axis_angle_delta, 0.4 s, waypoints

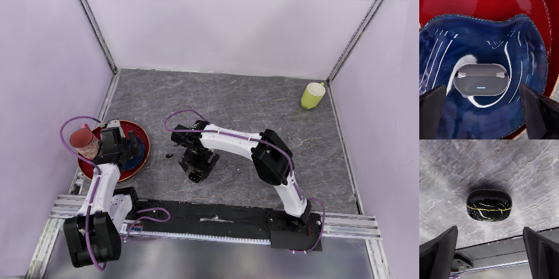R 153 80 52, 0 0 -100, -43 -90 0, 72. L 218 373 61, 64 27 -72, 41 -91 2, 78. Camera -191 6 919, 50 3 -87, 7 -100 1

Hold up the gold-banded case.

right gripper: 7.2
left position: -3.1 -1.1 5.9; rotation: -0.19 0.97 0.12 2.5; gripper: 7.8
